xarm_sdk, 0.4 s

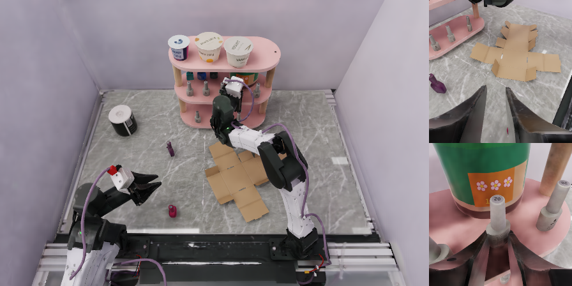R 534 -106 215, 90 -43 4, -43 -90 1, 25. L 156 165 226, 59 -81 -1, -81 -59 1, 25. Camera -187 -25 966, 54 1 -84, 1 -100 0
right.set_servo_cartesian([533.9, -106.2, 215.5, 12.6, -87.7, 142.1])
right.set_gripper_position(245)
left.set_servo_cartesian([155.8, 164.9, 226.4, 136.8, -89.3, -10.9])
left.set_gripper_position(248)

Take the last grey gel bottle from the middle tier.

right.set_servo_cartesian([525.4, -107.0, 239.3, 11.5, -87.7, 143.3])
right.set_gripper_position(0)
left.set_servo_cartesian([155.8, 164.9, 226.4, 132.1, -89.2, -6.1])
left.set_gripper_position(252)
